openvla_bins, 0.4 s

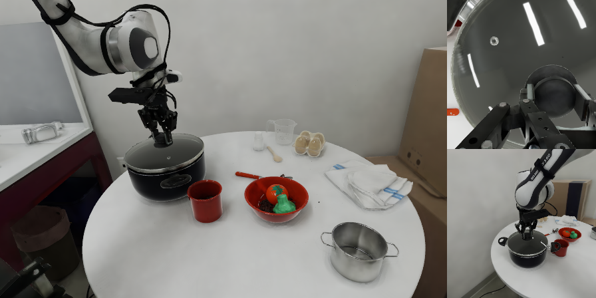R -187 -30 761, 8 89 45, -87 -16 46, 45. Camera 456, -8 -89 -44

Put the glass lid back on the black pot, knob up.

129 134 131 128 128 128 12
